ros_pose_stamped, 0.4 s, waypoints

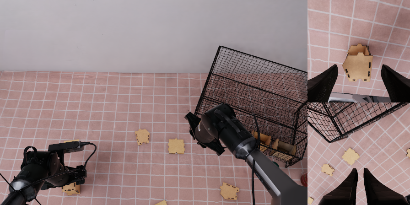R 312 -134 154, 13 7 -99, -75 -65 -15, 12. L 201 269 74, 0 -1 -100, 14 -99 1, 76. Camera 18 8 939, 47 0 -88, 0 -100 1
right_pose: {position: {x: 0.3124, y: -0.1336, z: 0.1539}, orientation: {x: -0.906, y: 0.417, z: -0.046, w: 0.061}}
right_gripper: {position: 0.0117}
left_pose: {position: {x: 0.2011, y: 0.2693, z: 0.0740}, orientation: {x: 0.998, y: 0.069, z: 0.000, w: 0.007}}
left_gripper: {position: 0.0759}

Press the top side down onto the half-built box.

right_pose: {position: {x: 0.3125, y: -0.1337, z: 0.1537}, orientation: {x: -0.906, y: 0.417, z: -0.047, w: 0.060}}
right_gripper: {position: 0.0113}
left_pose: {position: {x: 0.1869, y: 0.2677, z: 0.0813}, orientation: {x: 0.998, y: 0.060, z: -0.005, w: -0.001}}
left_gripper: {position: 0.0764}
